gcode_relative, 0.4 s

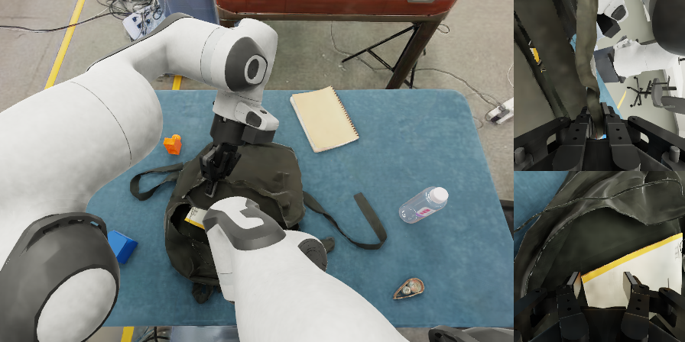R 360 12 50, 24 35 -91, 55 72 42, 50. L 448 82 233, -73 30 -62, -48 42 77, 9. Camera 216 -19 861, 39 1 -92, 1 -100 -1

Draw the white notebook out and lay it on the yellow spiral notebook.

T1 G91 G1 X0.7 Y0.2 Z12.7 A6.8 B-4.9 C-0.3 S50.1
T2 G91 G1 X0.6 Y1.3 Z-0.3 A0.2 B-0.2 C0.1 S0.2
